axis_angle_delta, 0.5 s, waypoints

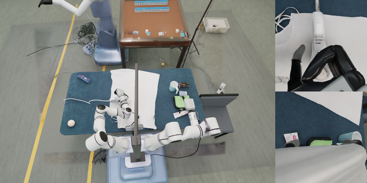R 325 -420 165, 42 48 -77, 89 -4 45, 104, tips -22 66 142, -29 157 145, -28 70 86, -43 79 73, -62 80 69. L 457 150 106, 4 14 -99, 100 -1 4, 77, tips 24 77 134, 41 143 148, 33 78 77, 44 84 63, 57 82 49. Camera -166 0 1375, 47 -3 -88, -7 -100 -1

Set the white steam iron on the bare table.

left position: 0.0 0.5 -3.7; rotation: -0.24 0.24 0.94 0.1; gripper: 7.5; thumb: 0.0 0.0 0.0
